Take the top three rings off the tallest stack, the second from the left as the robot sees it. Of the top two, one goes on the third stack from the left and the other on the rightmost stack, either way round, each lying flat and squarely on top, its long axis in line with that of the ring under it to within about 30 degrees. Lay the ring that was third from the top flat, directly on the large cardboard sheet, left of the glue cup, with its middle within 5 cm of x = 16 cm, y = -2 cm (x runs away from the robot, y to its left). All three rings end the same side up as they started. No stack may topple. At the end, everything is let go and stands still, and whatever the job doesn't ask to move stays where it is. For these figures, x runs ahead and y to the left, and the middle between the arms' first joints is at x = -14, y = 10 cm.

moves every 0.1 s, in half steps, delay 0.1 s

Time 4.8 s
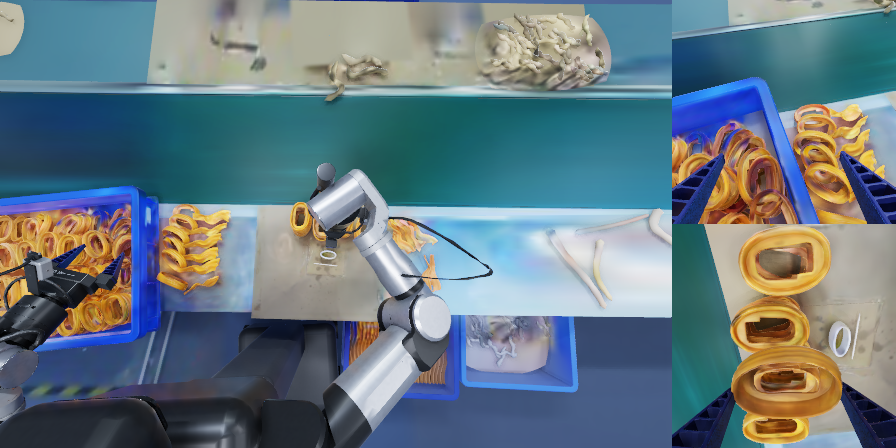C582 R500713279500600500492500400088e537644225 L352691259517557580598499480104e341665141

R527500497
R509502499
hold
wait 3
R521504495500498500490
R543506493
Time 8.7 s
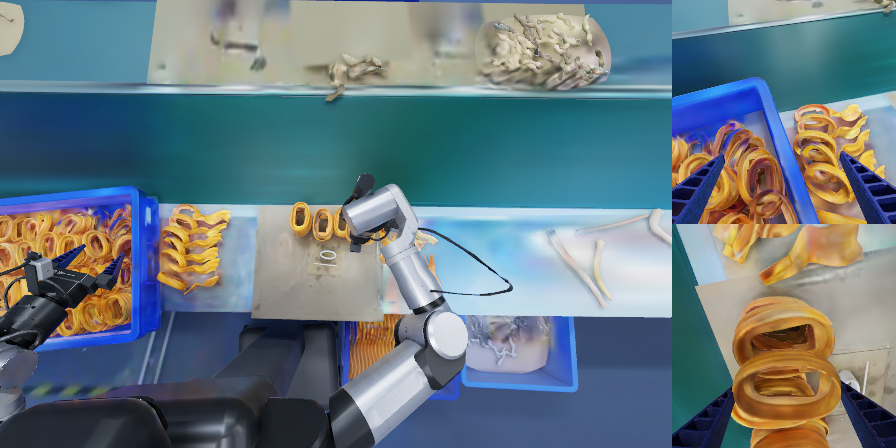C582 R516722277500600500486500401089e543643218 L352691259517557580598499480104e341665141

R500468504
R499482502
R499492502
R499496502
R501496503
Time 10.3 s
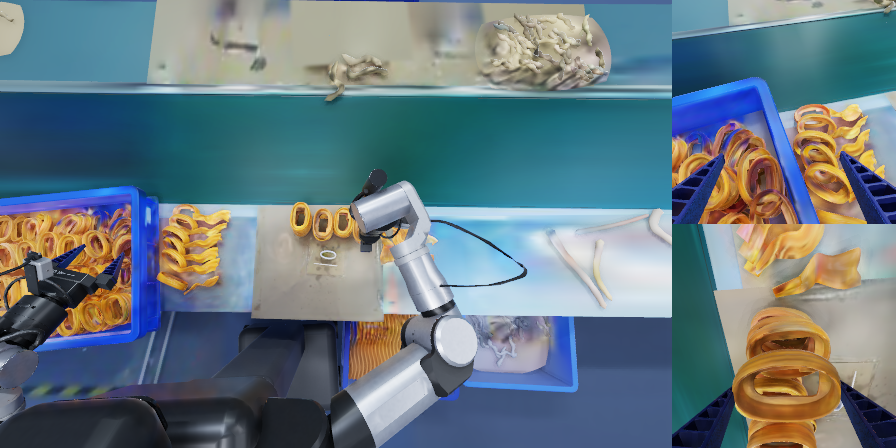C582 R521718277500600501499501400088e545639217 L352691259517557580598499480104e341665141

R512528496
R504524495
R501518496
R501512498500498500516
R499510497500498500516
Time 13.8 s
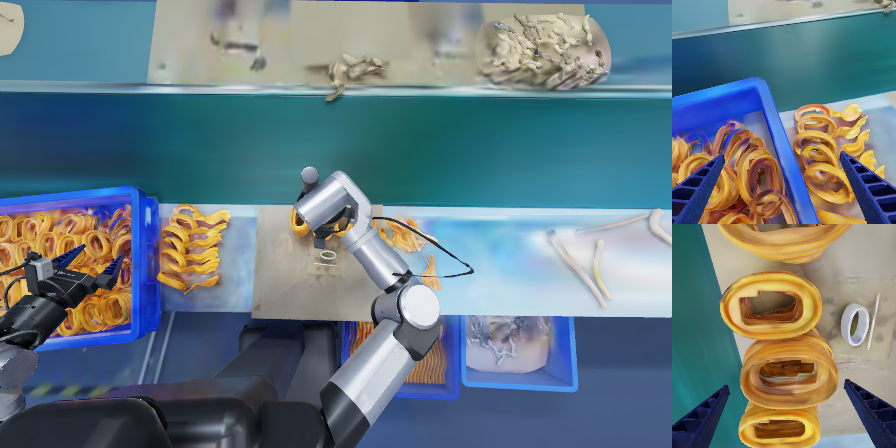C582 R491720281500600501491501400103e532645228 L352691259517557580598499480104e341665141

R499514497498498499477
R499506497498498499477
R501502498500500500487
R500500500500500500493
R500500500500500500493
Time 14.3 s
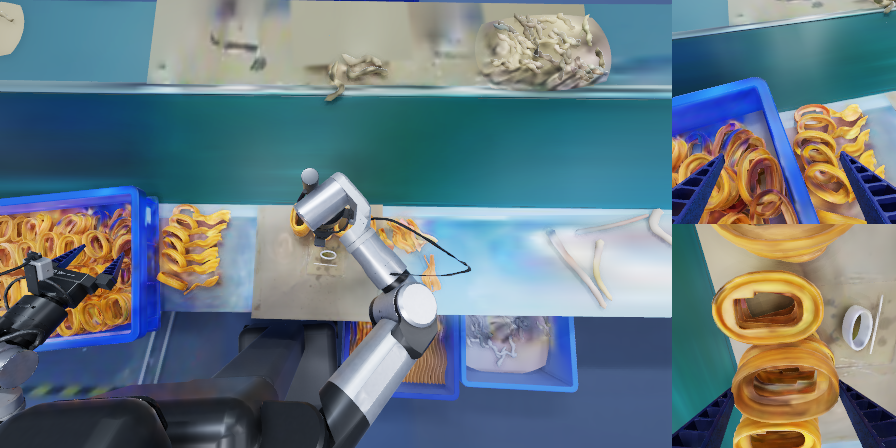C582 R491723281500600500492500400089e532646228 L352691259517557580598499480104e341665141

R500500500500500500493
R500484500
R500468500
R505464504
R511468504
R510482502
R502494501
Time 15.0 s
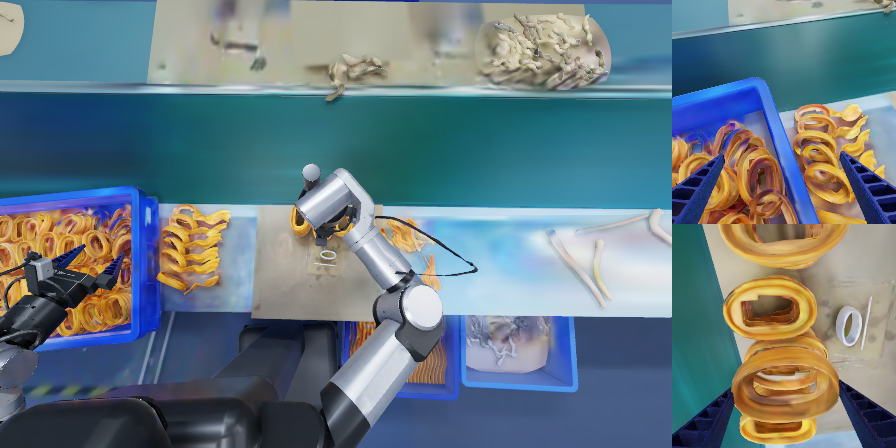C582 R492717281500600500491500400089e533644228 L352691259517557580598499480104e341665141

hold
Re503490503
Re503490503
hold
hold
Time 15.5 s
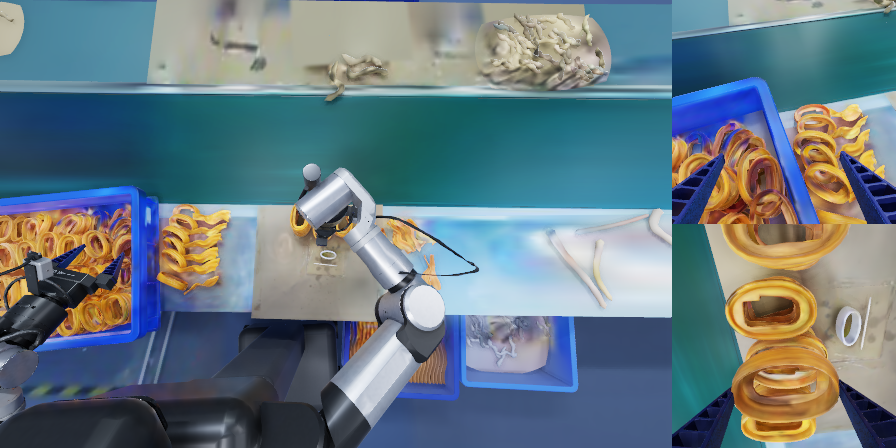C582 R492716281500600500492500400089e534642228 L352691259517557580598499480104e341665141

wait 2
R518500502
R537498505
R556500504
R561502503
R552512502
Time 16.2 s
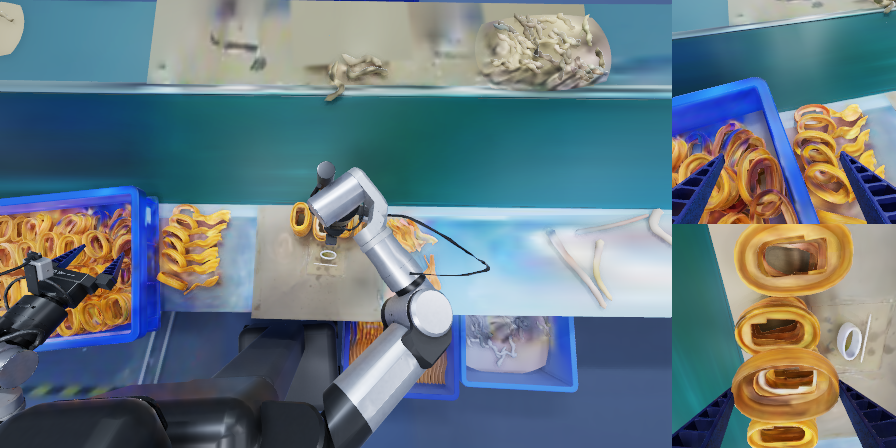C582 R500716282500600500493500400089e537641227 L352691259517557580598499480104e341665141

R542520503
R524528498
R513530499
R503524499
R501518498
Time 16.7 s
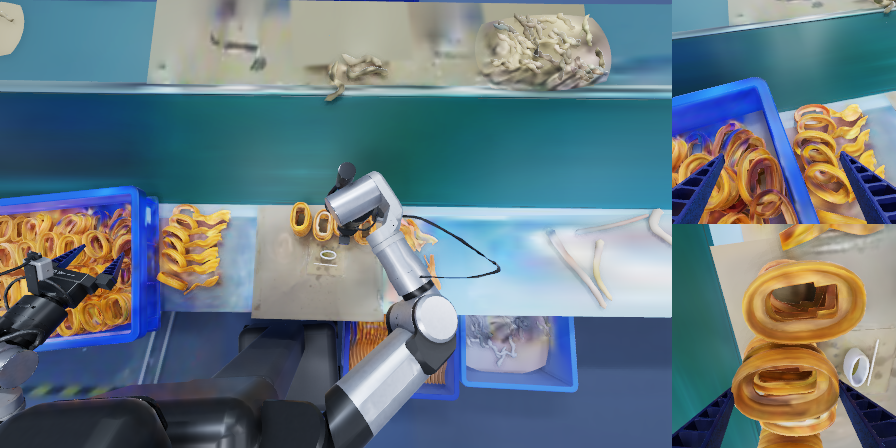C582 R507721282500600500492500400089e539641224 L352691259517557580598499480104e341665141

R503512499500500500516
R503508499500500500516
R501504498500500500511
hold
hold
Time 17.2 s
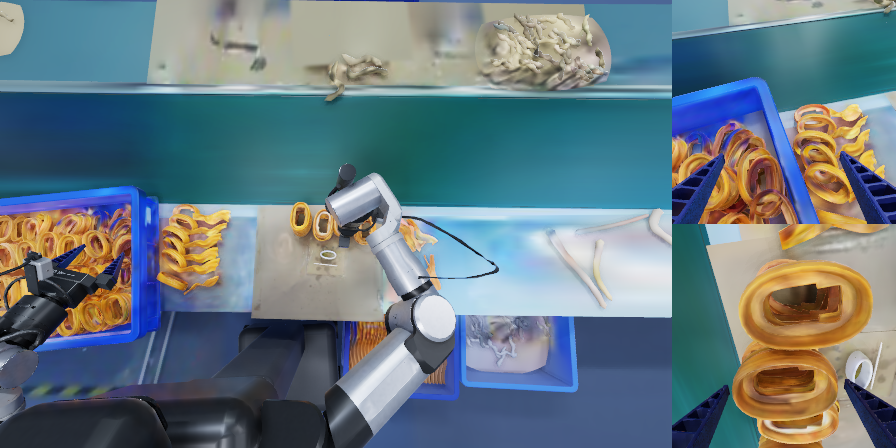C582 R507723282500600501492501400103e538642224 L352691259517557580598499480104e341665141

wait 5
R500478500
R500454500
R471450502
R442460500
R430482498
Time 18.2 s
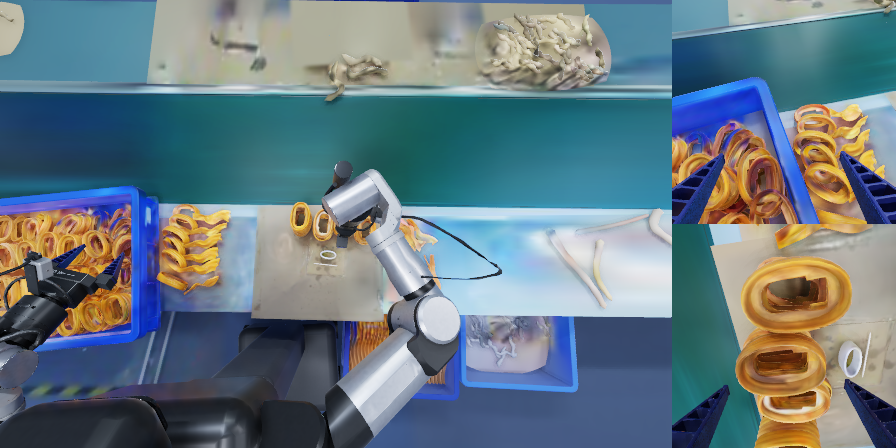C582 R504716282500600500491500400103e539640225 L352691259517557580598499480104e341665141

R434498499
R448504496
R460502498
R483500500
R494498500
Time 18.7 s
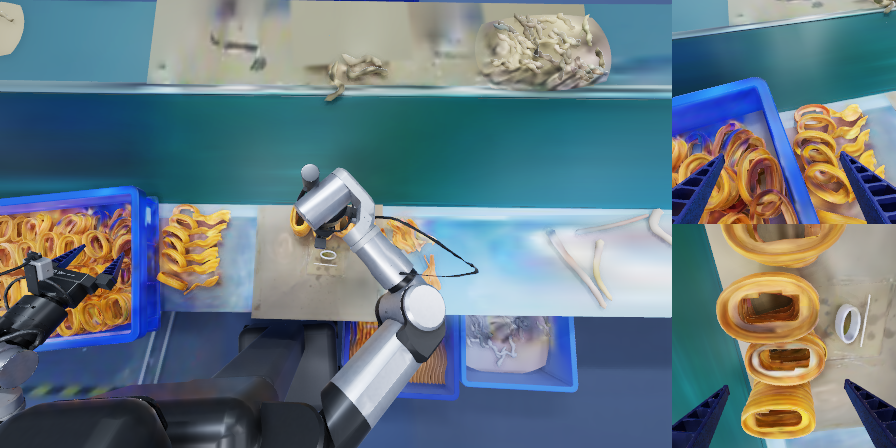C582 R491716281500600500491500400103e534642229 L352691259517557580598499480104e341665141

hold
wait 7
R499520502500504500500
R499542502500510500500
R499556497498510499500
R500556496498506499500
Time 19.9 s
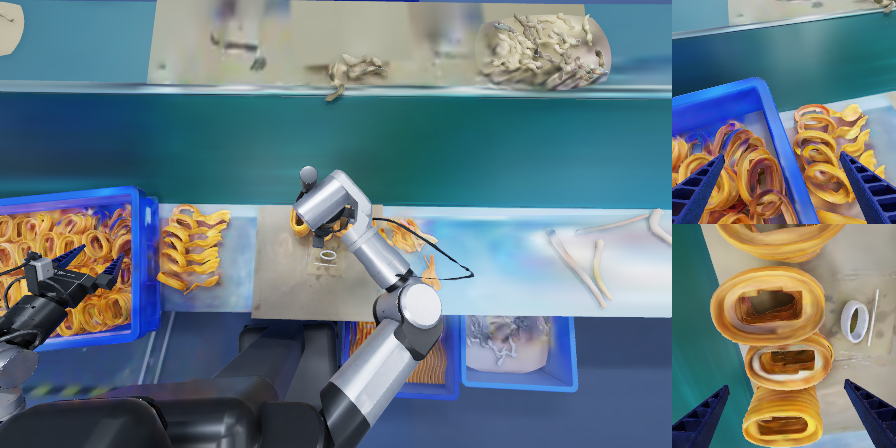C582 R491720282500600501488501401103e533644229 L352691259517557580598499480104e341665141

R499542497
R500532496
R501516498499500502477
R500508496497500501477
R501504498500500500487
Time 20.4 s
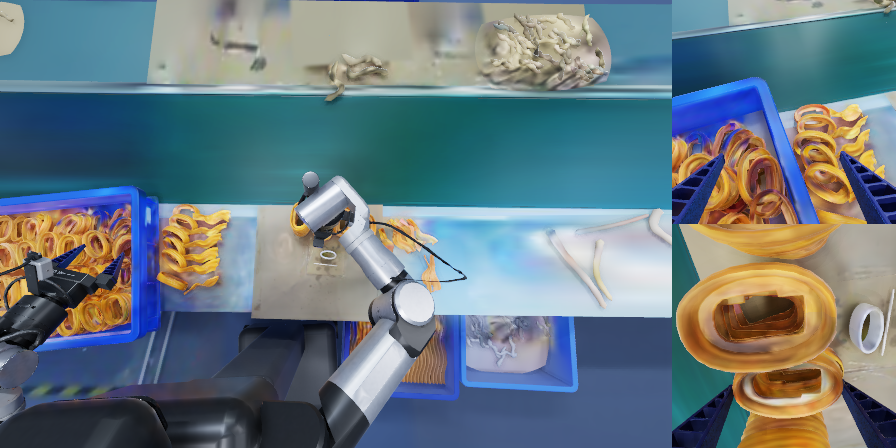C582 R490728281500600500486500401091e531647228 L352691259517557580598499480104e341665141

R500502500500500500493
R500502500500500500493
R501502498500500500493
R500486500
R500470500
R499450502
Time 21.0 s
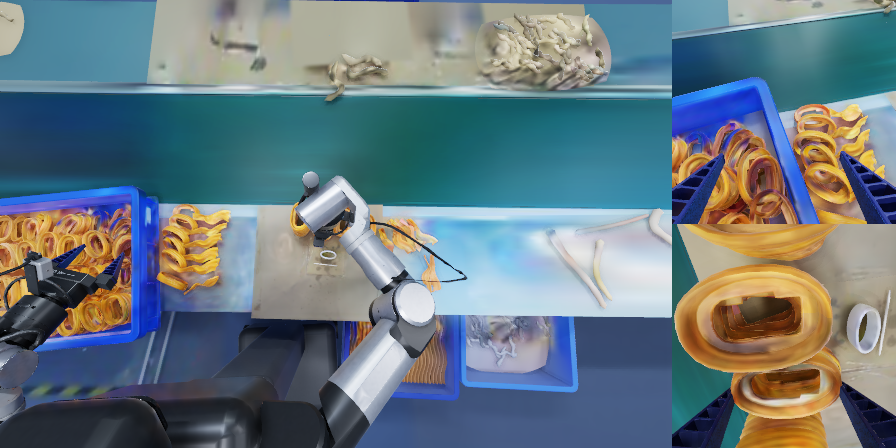C582 R491726281500600500486500401089e531647228 L352691259517557580598499480104e341665141

R497438503
R499442504
R499452504
R499474502
R499490504
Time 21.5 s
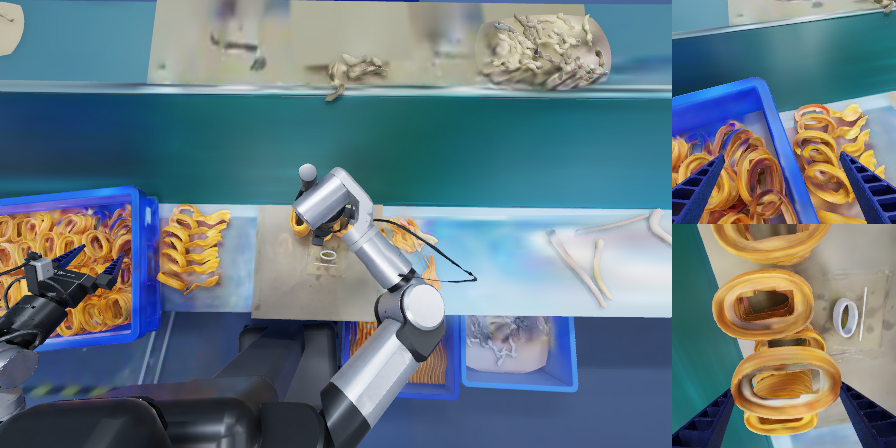C582 R490714281500600500486500401089e534642229 L352691259517557580598499480104e341665141

hold
hold
R484498486
R468498471
R446500450
R432502435
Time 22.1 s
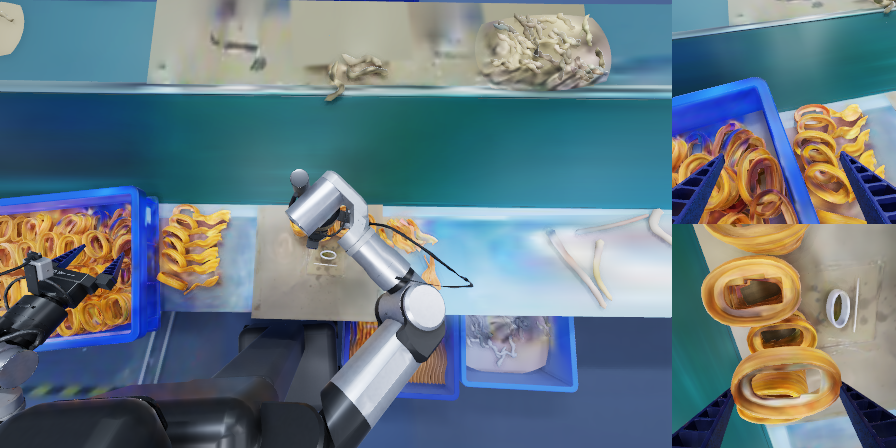C582 R486713278500600501485501401089e533642229 L352691259517557580598499480104e341665141

R423500427
R421500424e485504512
R421508424500494500490e477506515
R423516427500494500490
R439544441
